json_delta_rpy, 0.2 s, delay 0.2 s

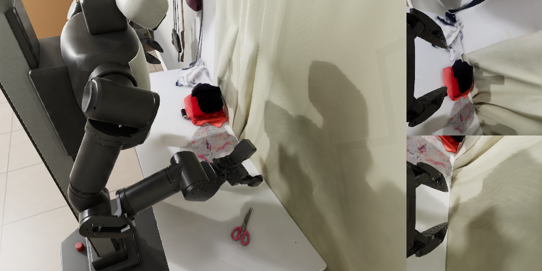R 400 -192 110, 77 29 -57, 21 -95 -21, 77. L 264 450 232, 75 -31 -59, -39 -92 -1, 92. Camera -14 -755 931, 26 67 -70, 93 -37 0

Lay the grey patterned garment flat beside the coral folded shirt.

{"right": {"position": {"x": 4.3, "y": 25.7, "z": -13.7}, "rotation": {"roll": 0.2, "pitch": 3.7, "yaw": -0.9}, "grip": 0.84}}
